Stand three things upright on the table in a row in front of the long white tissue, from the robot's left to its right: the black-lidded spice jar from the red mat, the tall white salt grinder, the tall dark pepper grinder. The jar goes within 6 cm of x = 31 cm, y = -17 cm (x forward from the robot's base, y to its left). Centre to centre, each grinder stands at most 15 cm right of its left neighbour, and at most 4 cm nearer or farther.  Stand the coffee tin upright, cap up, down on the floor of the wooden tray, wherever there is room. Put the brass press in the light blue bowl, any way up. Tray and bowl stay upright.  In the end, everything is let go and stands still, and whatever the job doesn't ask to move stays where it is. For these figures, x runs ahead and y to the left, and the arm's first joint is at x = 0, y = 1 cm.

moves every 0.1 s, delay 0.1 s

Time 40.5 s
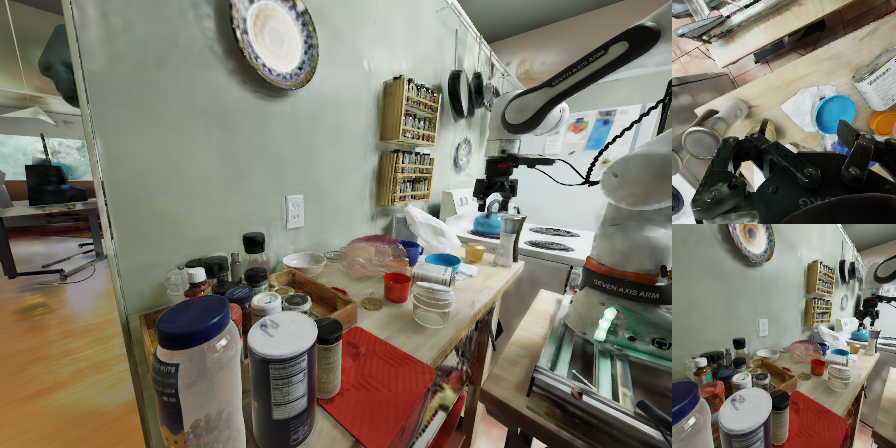C512 R625529441502600502405502470087e678427339

R429505429498469502500
R430505430497467501500
R430506431497465501500
R429506433497464501500
R427508435497463501500
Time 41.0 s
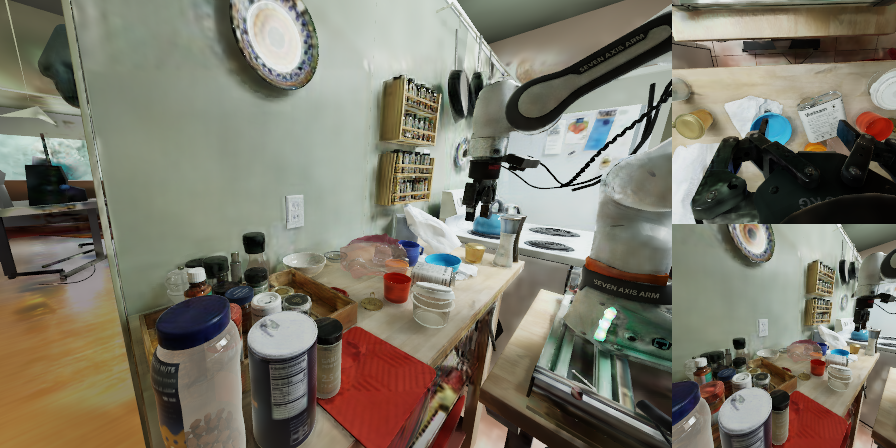C512 R599531417500600503424502435087e687430343

R427509436497462500500
R425509437497462499500
R423509437496462498500
R421510437496462497500
R420511436496463497495
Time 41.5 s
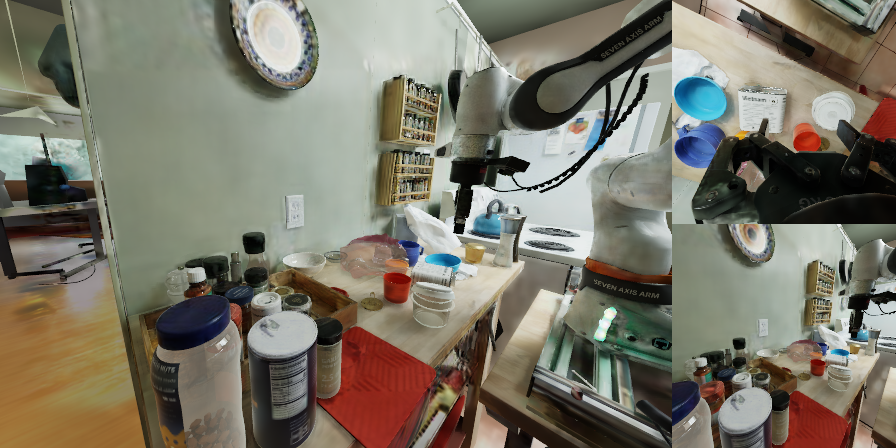C512 R576534396498600504457503410087e682424356

R419512436496463496495
R419513434495464496500
R418514433495464496500
R418514433495466496500
R418514434496467497500
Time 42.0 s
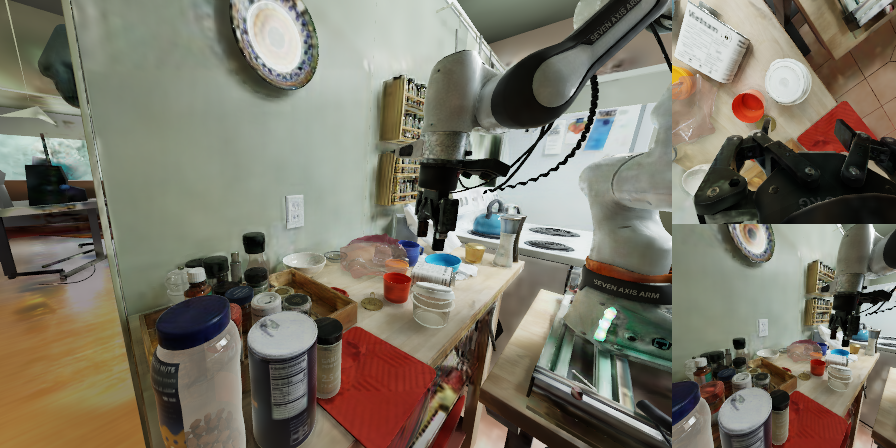C512 R550537375497600504500504400082e658417365

R418515435497468497500
R417515436498469497500
R417515435498472497500
R418515435498473496500
R425514440498477496500
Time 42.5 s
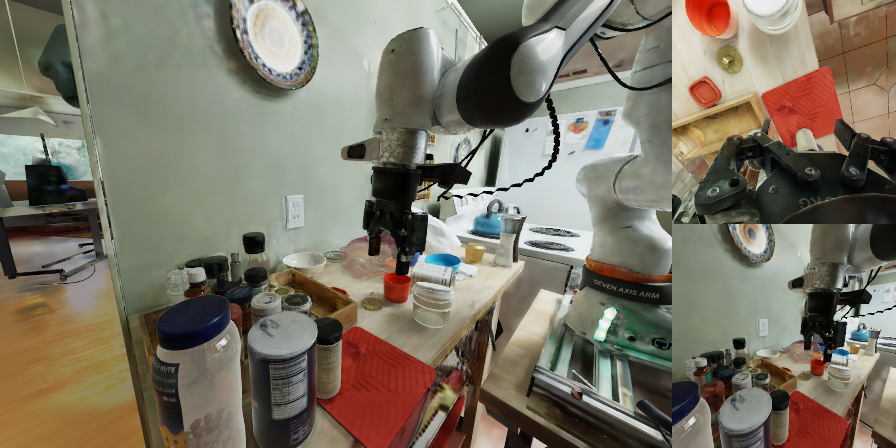C512 R520540350496600502540503408082e627421367

R432513445498480495500
R448510458499486495500
R461507469499489495500
R477504481499493496500
R488501489499495496500
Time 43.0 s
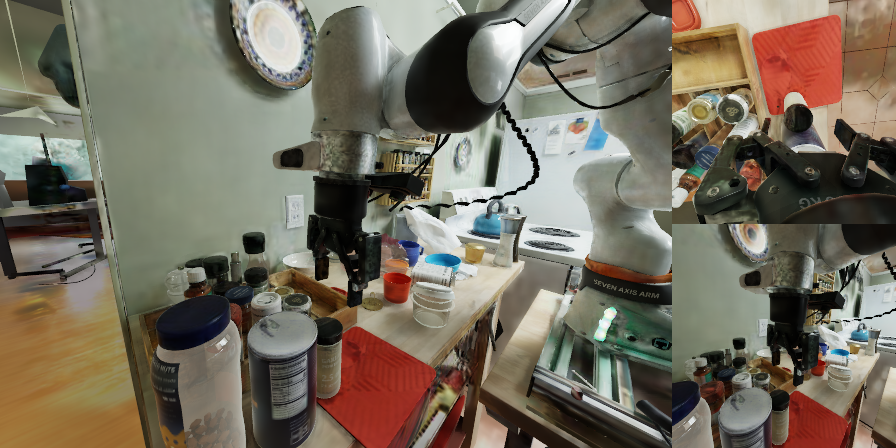C512 R499544334497600501556502417082e607430366

R495499493499496496500
R499498495500496497500
R501498495500497497500
R502499495500497497500
R501499495499497497500
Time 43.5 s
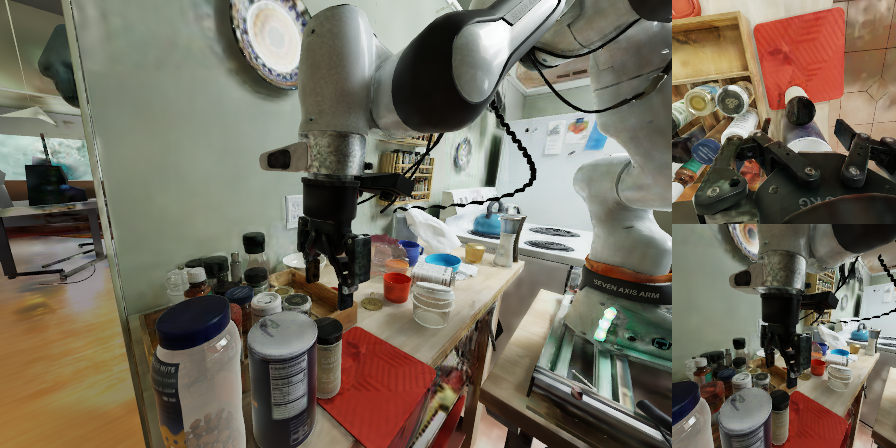C512 R497545333498600501557502418082e604432366

R500500496
R499501497
R500501498
hold
hold
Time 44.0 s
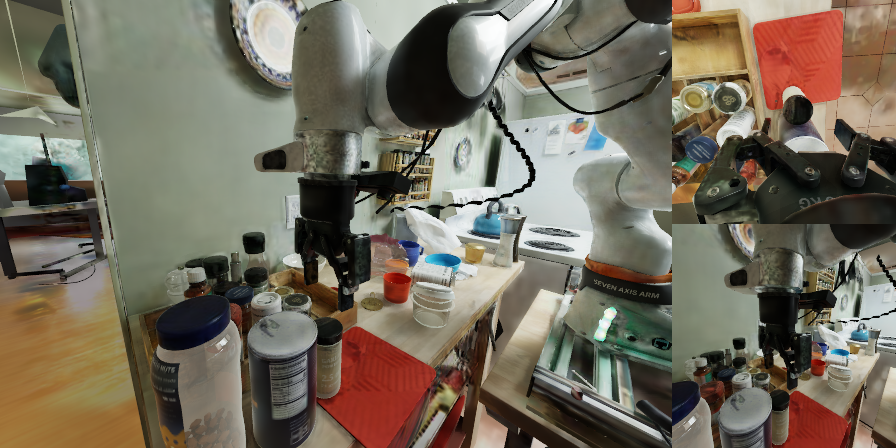C512 R497545332500600501560500420082e602433366

hold
R501499499
hold
hold
hold
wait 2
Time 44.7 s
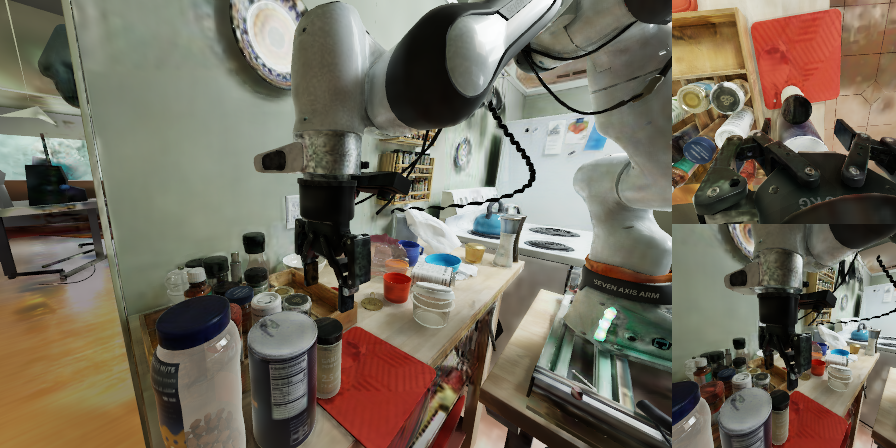C512 R497545331500600500559500420082e602433366

R501505501
R501512501
R501525501
R501538502
R500543502
R498543502
R497535503502500503500
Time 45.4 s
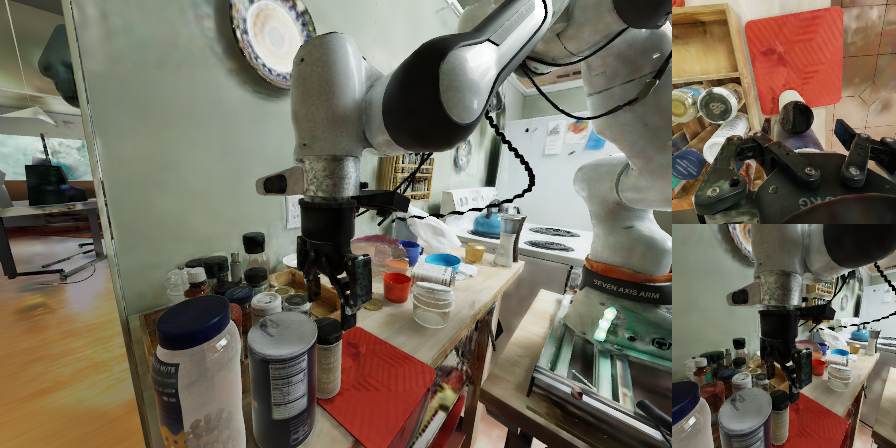C512 R498553331503600498559497419082e599436366

R496526504502500503500
R495516504503500504500
R495509504503500504500
R496505504503500504500
R496504504503500504500
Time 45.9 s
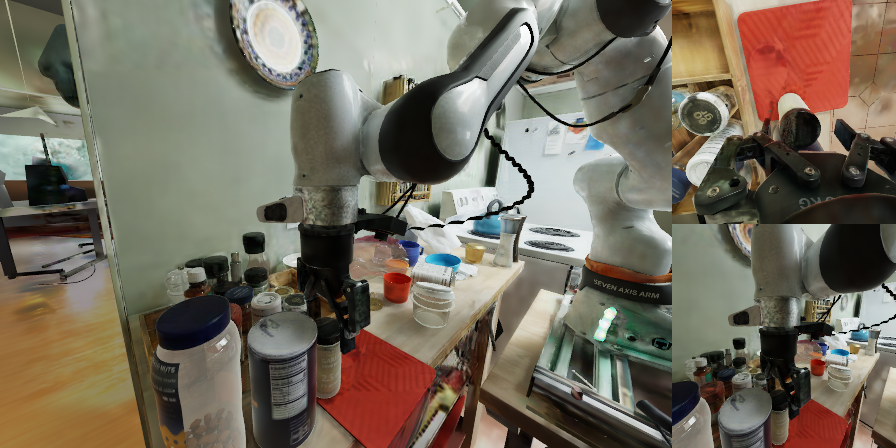C512 R498560331503600497559496419082e596438366

R496504504503500503500
R497504505503500503500
R498504504503501503500
R499504502502501502500
R501502500
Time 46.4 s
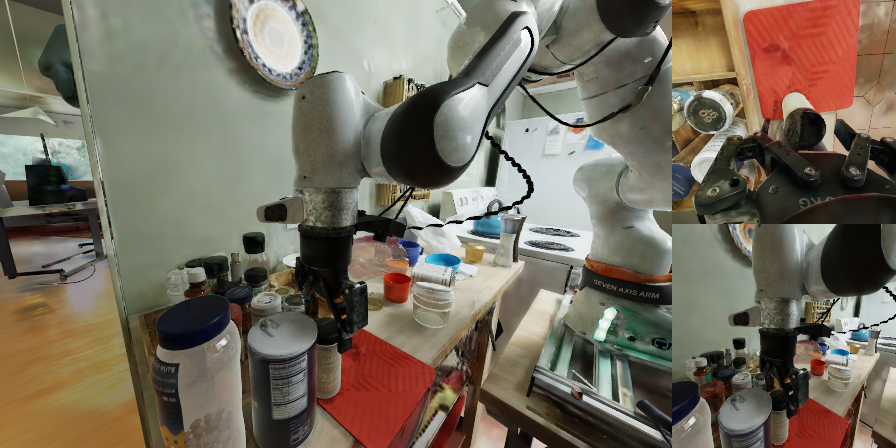C512 R497561332501600499560499420082e596438366

hold
hold
hold
hold
hold
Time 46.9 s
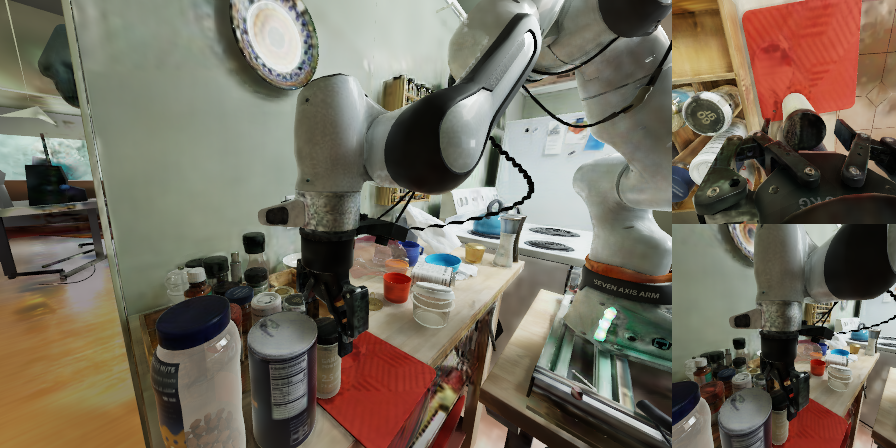C512 R497561332500600500559500419082e596438366

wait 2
R500499500500500500460
R500499500500500500460
R500499500500500500460
R500499500500500500460
R501500500500500500460
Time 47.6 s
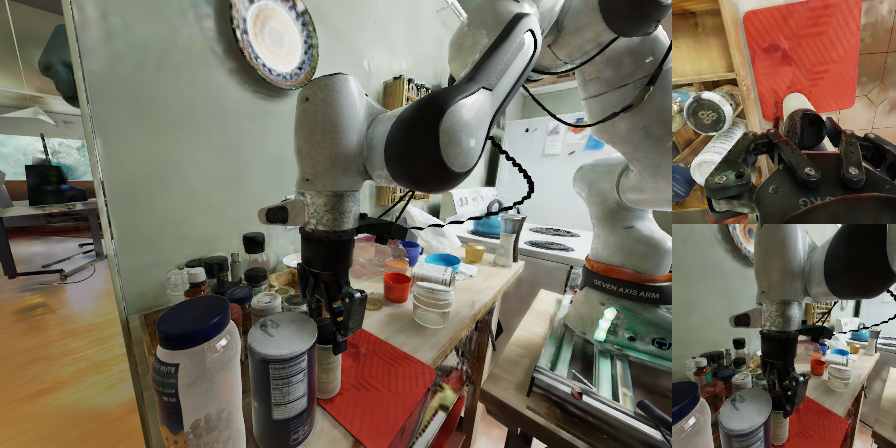C512 R497561332500600500559500419056e596438366

R501500500500500500460
R501500500500500500460
R501500500500500500460
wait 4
R501493500
R501486500
R500468500
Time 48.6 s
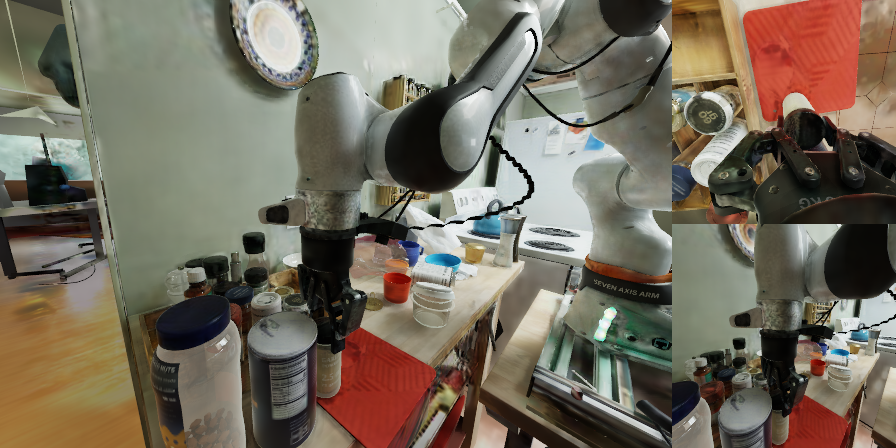C512 R497561332500600500559500419051e597438366

R500452500
R502450500
R503454498
R503470496498500497490
R502484495497500497490
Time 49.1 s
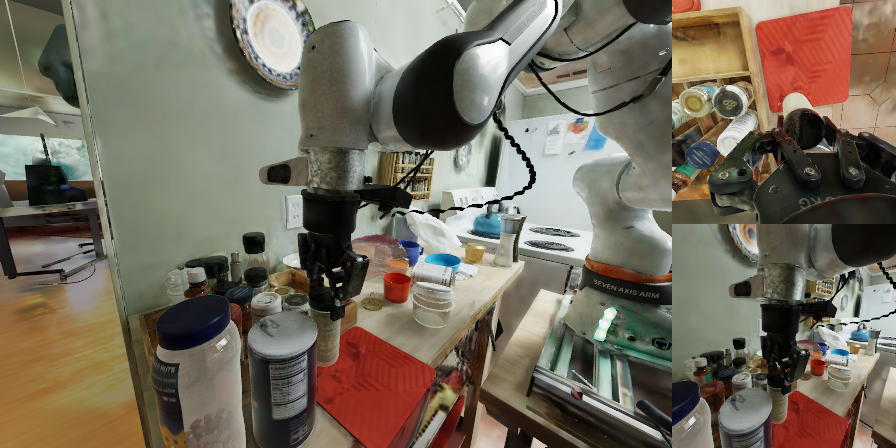C512 R497548333497600502559504419051e602433365

R501494495497500497490
R500498495497500496490
R501498495497500496490
R500498495497500497490
R498498495497500498490
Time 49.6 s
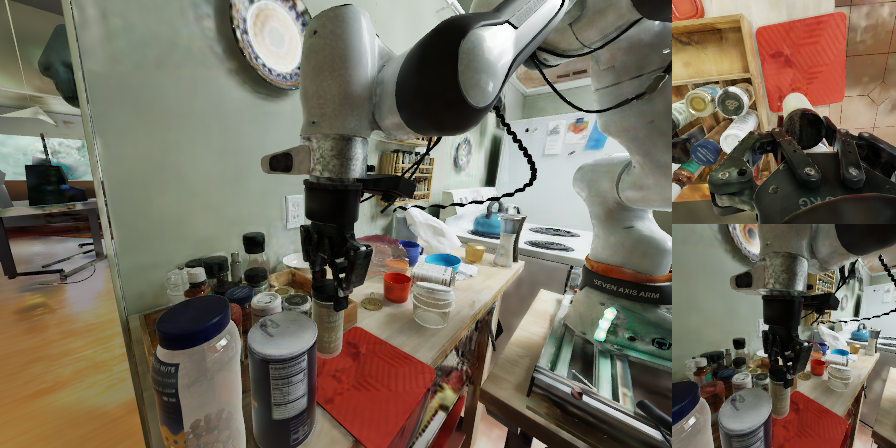C512 R498545333498600502558503419051e604432365

R497499496498499498490
R497500497
R497501498
R497502499
R499502500
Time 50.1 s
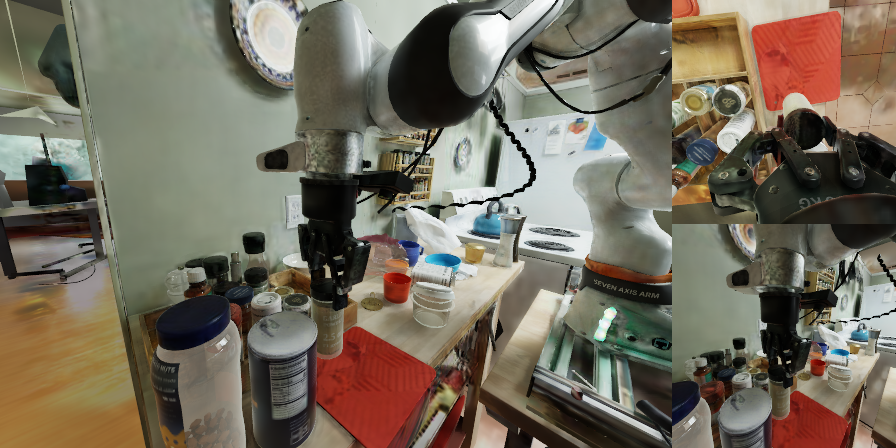C512 R497545332500600500559500419051e603433366

hold
hold
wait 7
R505496504500501501490
R510493508500503501490
R524486520500507501490
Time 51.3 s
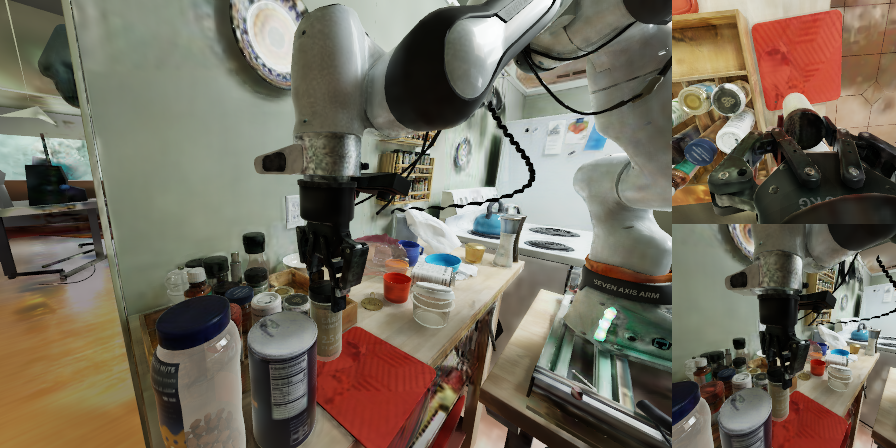C512 R497545332501600500559500419051e602433366

R539481530500511500490
R556478544500518501490
R569477554501523501490
R578480561502529502490
R582484563502532503490
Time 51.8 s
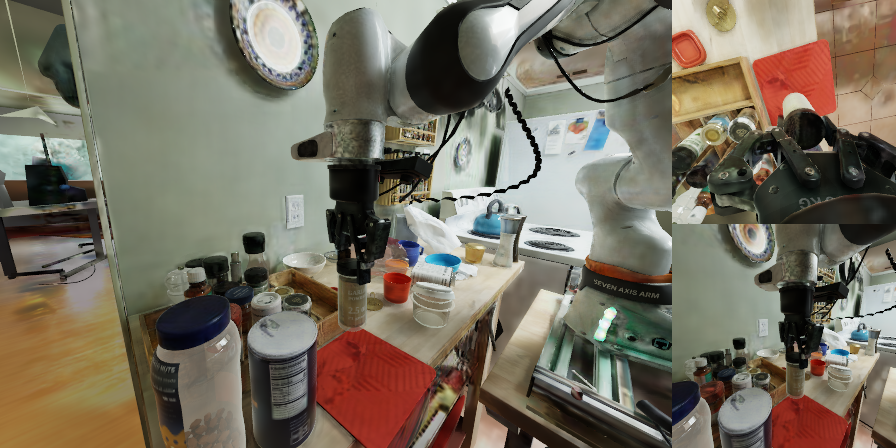C512 R510539344503600499546497411051e616426368

R583490563502536503490
R583494562502538504490
R581497562502540504490
R580499561502542505490
R579499560502543505490
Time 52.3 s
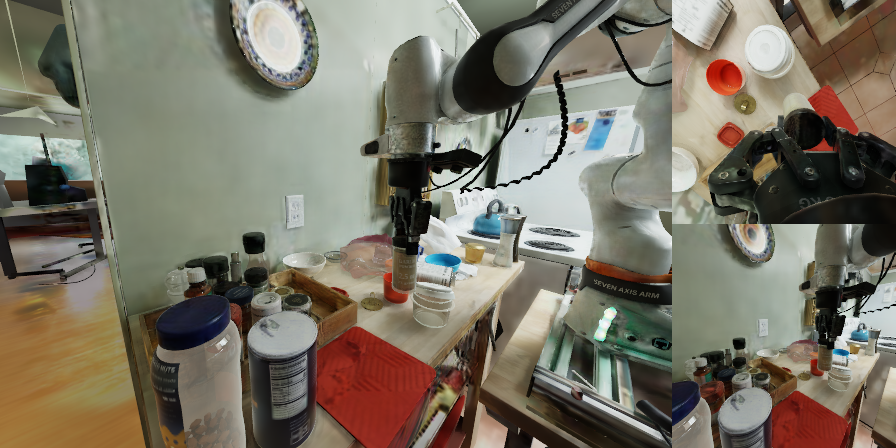C512 R537535367504600499505499400051e642418367

R577499559502544505490
R576499558502544505490
R574499557502544505490
R574500556502545504490
R574501554502545503490
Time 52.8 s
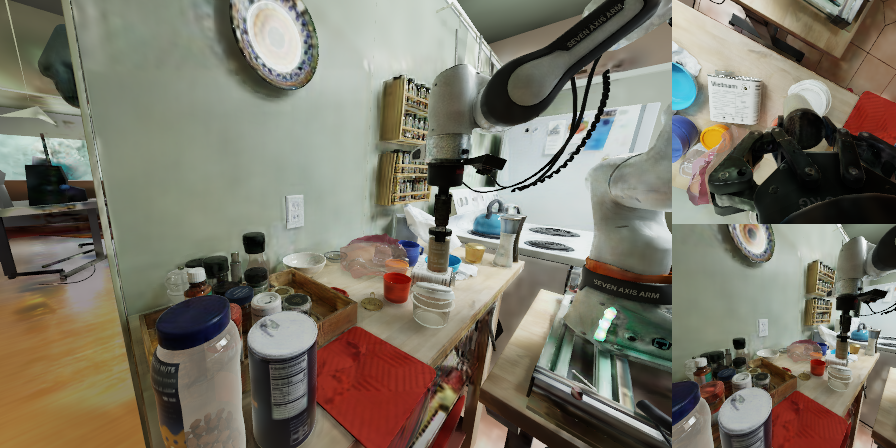C512 R564535389503600499454500411051e666419360

R575502554502545503490
R576502555502544502490
R576503556502543502490
R577504558503542501490
R576506558503541500490
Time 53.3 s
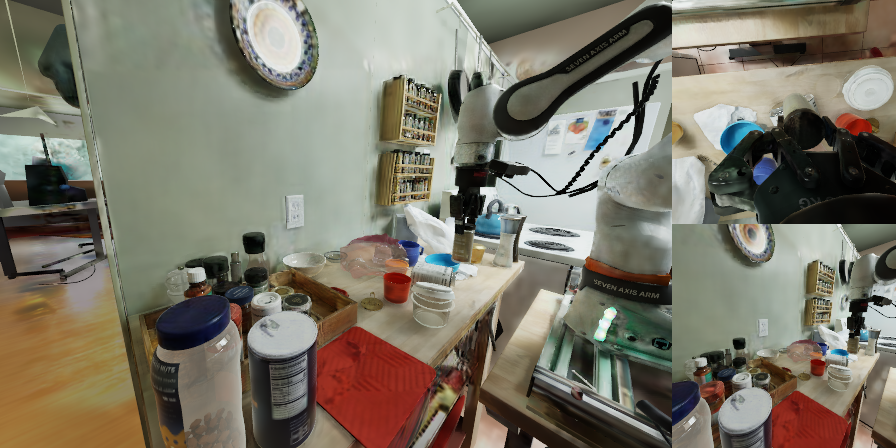C512 R590537411500600497415499447051e679425347

R576508558503540500490
R575510557502538499490
R574512558502536499490
R572514560503533499490
R571517562502531498490
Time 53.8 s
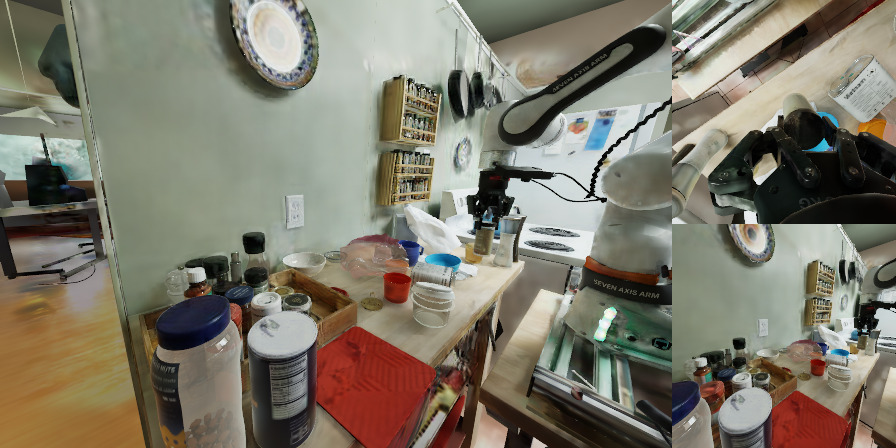C512 R618539431498600498400498491051e674427337

R565524558502526498490
R559528556501523497490
R544540545500515497490
R532551535499509496490
R520550523499504496490
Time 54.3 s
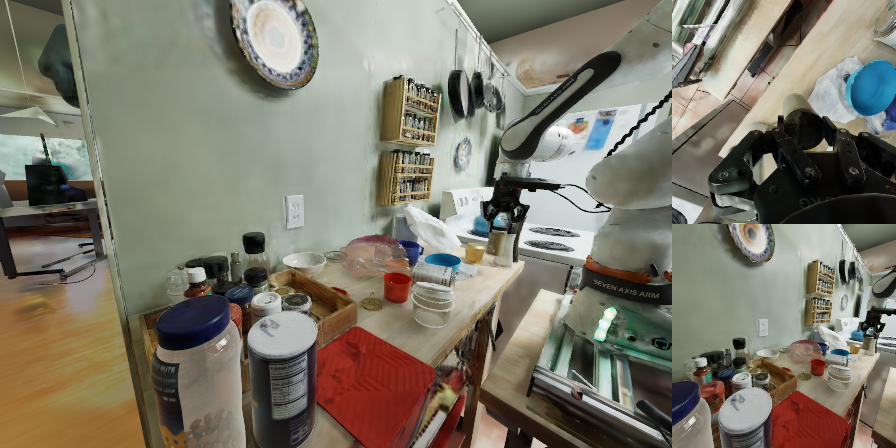C512 R639547448497600501402497521051e664421348

R512544515500501496490
R508533511
R505523509
R503513508
R502507508
